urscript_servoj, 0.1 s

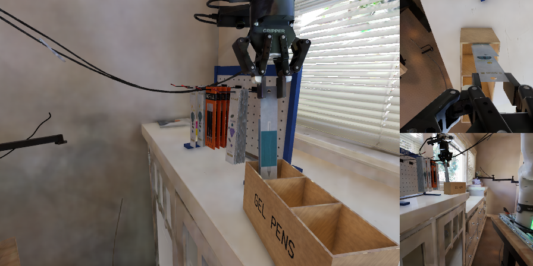R joints -15 5 -7 -93 -10 96 104, 525 -262 238, -10 -15 -98, 83 -56 0, 33. Camera 163 -463 272, 66 70 -27, 73 -68 0
servoj([-0.2589, 0.0933, -0.1277, -1.6190, -0.1779, 1.6832, 1.8149])
rq_move(160)

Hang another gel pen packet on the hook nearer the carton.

servoj([-0.2533, 0.0982, -0.1228, -1.5084, -0.1754, 1.5762, 1.7991])
rq_move(199)
